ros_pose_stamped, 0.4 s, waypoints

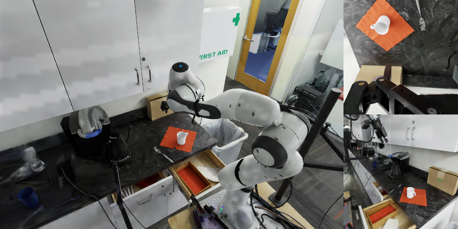R 462 123 698, 38 -10 -92, 0 99 -11, 88. Camera -352 551 1360, 71 -36 -61, -46 -89 0
pose: {position: {x: 0.4617, y: 0.1231, z: 0.6980}, orientation: {x: -0.010, y: 0.979, z: -0.055, w: 0.194}}
gripper: {position: 0.0878}

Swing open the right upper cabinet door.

pose: {position: {x: 0.6083, y: 0.1194, z: 0.7959}, orientation: {x: -0.026, y: 0.934, z: -0.010, w: 0.357}}
